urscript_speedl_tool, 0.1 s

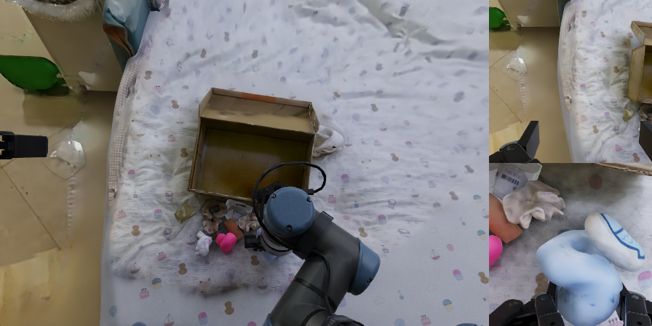R 70 848 232, 0 100 9, 100 -1 4, 48. L -328 461 275, 3 86 50, 100 -1 -5, 88. Camera 921, 0 88 47, 100 0 0

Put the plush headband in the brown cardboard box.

speedl(in_tool([0.025, 0.002, -0.208, 0.00, 0.04, -0.07]), a=5) # right
rq_move(230) # right
speedl(in_tool([0.000, 0.000, 0.000, 0.00, 0.00, 0.00]), a=5) # left
rq_move(0) # left
